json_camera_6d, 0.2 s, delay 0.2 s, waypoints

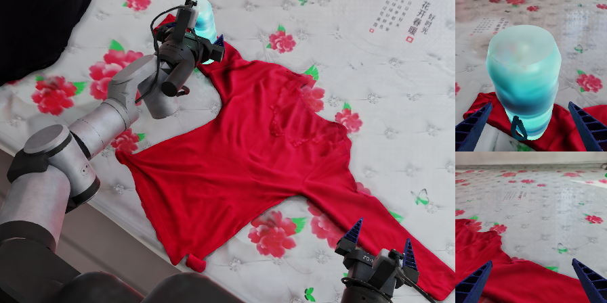R 334 171 1013, 40 -75 52, 91 40 -11, 103. L -65 -301 1178, 32 -63 71, 93 35 -11, 102. Camera 1185, 0 -30 -95
{"right": {"position": [0.334, 0.171, 1.013], "rotation": [0.124, -0.522, -0.844, 0.909, 0.401, -0.115], "gripper": 0.103}, "left": {"position": [-0.065, -0.301, 1.178], "rotation": [0.176, -0.695, -0.697, 0.931, 0.348, -0.112], "gripper": 0.102}}

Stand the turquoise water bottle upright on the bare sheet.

{"right": {"position": [0.334, 0.171, 1.013], "rotation": [0.124, -0.522, -0.844, 0.909, 0.401, -0.115], "gripper": 0.103}, "left": {"position": [-0.061, -0.316, 1.185], "rotation": [0.175, -0.700, -0.693, 0.934, 0.340, -0.107], "gripper": 0.061}}
